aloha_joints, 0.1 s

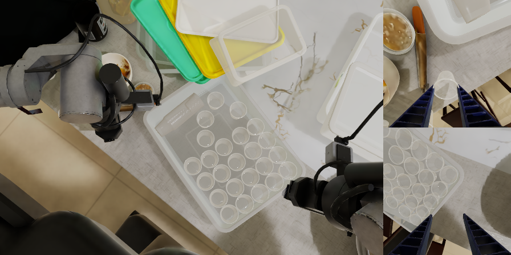R joints -72 -64 64 -115 -88 75 -43, 317 -128 117, 2 23 -97, 34 -92 -21, 55. L joints -4 69 -17 -134 59 91 81, 207 309 37, 0 0 -100, -64 -77 0, 41. Camera 173 41 821, 18 14 -97, 61 -80 0
[-0.077, 1.207, -0.302, -2.342, 1.022, 1.594, 1.422, 0.39, -1.254, -1.123, 1.111, -2.014, -1.541, 1.307, -0.756, 0.53]

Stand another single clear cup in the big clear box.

[-0.081, 1.222, -0.315, -2.342, 1.025, 1.574, 1.418, 0.35, -1.254, -1.123, 1.111, -2.014, -1.541, 1.307, -0.756, 0.54]
